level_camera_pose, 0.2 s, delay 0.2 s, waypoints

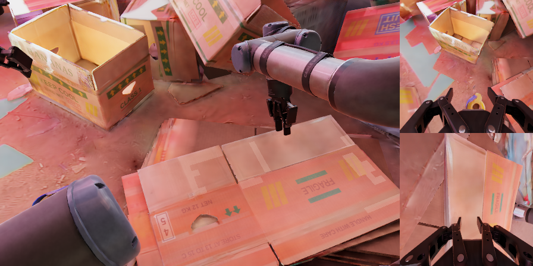R 262 729 774, 15 91 -39, 31 -42 -85, 44. L -446 453 675, 4 88 48, 100 0 -9, 87. Camera 867, 0 69 72, 100 0 0
R566682443515591461531458415044 L389613419504588548600500491087

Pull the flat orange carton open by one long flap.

R563688451515590460531457415044
